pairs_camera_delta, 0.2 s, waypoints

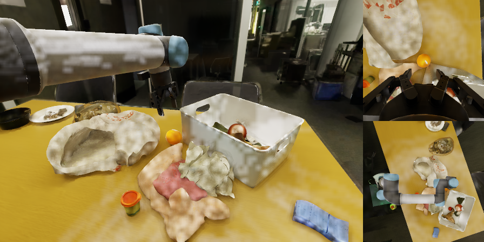R -54 -48 727, 17 87 46, 62 -46 64, 70. Camera 470, -3 -88 -48

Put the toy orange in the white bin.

position x=+1 y=+18 z=+11 rotation rx=+0.0 ry=+0.0 rz=+0.0 grip=+15
